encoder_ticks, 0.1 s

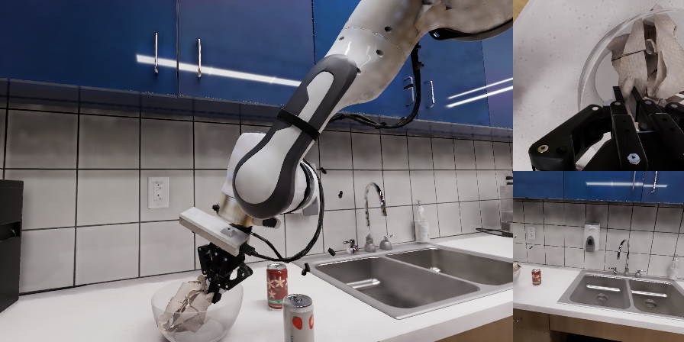R joints 11 28 18 -119 -13 165 85, 583 337 97, 26 23 -94, 71 61 35, 12. Camera 46 446 310, 93 -36 8, -36 -93 -3
2169,2364,2252,697,1898,3923,3011,12

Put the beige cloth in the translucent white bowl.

2169,2356,2252,691,1898,3921,3012,0
